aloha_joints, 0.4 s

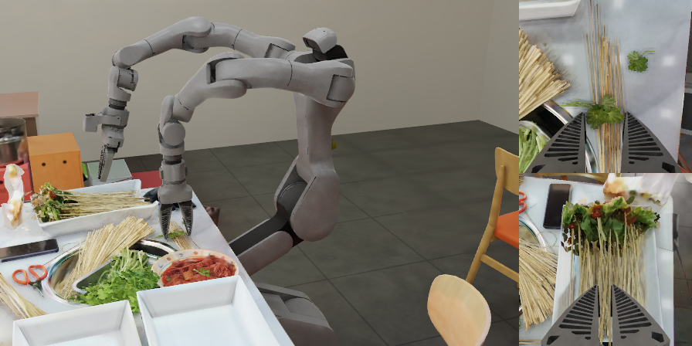R joints 30 -34 -132 -68 141 -55 -21, 394 -240 145, 27 5 -96, 17 -99 0, 20. L joints -20 8 125 -90 -84 56 -20, 191 1 19, 0 0 -100, -100 -8 0, 66. Base. Camera 439 1677 831, -28 -90 -34, -96 30 0
[-0.351, 0.131, 2.175, -1.568, -1.464, 0.979, -0.344, 0.55, 0.518, -0.596, -2.308, -1.187, 2.453, -0.964, -0.359, 0.17, 0.000, 0.000, 0.000]

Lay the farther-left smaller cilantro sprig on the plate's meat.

[-0.351, 0.131, 2.174, -1.567, -1.462, 0.979, -0.345, 0.48, 0.544, -0.615, -2.311, -1.226, 2.473, -0.965, -0.386, 0.18, 0.000, 0.000, 0.000]
